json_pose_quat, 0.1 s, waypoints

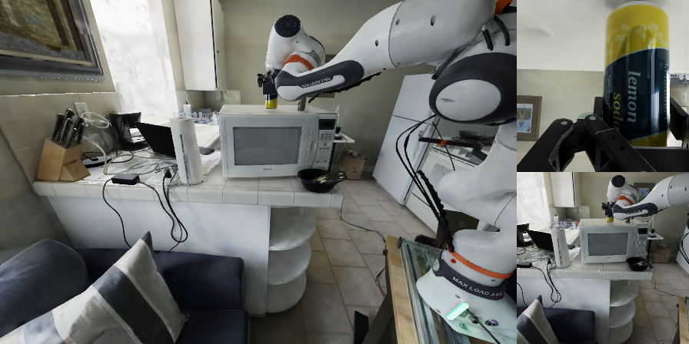R 728 -237 405, 49 -75 -44, 83 55 -1, 58. Camera 322 585 403, 45 -79 -41, -87 -50 1
{"arm": {"position": [0.728, -0.237, 0.405], "rotation": [0.466, 0.398, 0.748, -0.255], "gripper": 0.058}}

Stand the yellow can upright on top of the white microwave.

{"arm": {"position": [0.726, -0.235, 0.384], "rotation": [0.466, 0.402, 0.746, -0.254], "gripper": 0.018}}
